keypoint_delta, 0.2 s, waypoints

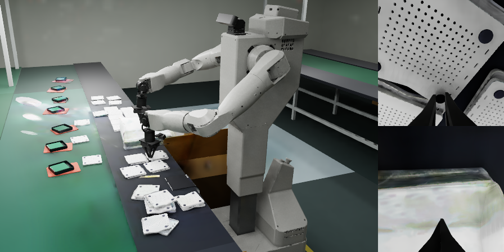R -280 719 2044, -8 100 -3, -94 -8 -34, 0. L -210 849 1851, 0 100 1, 76 0 -65, 10. Camera 876, 0 34 94, 100 0 0

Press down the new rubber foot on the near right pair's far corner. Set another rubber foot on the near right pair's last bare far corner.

R499500500502500500502500500 L500500501509499492491499506
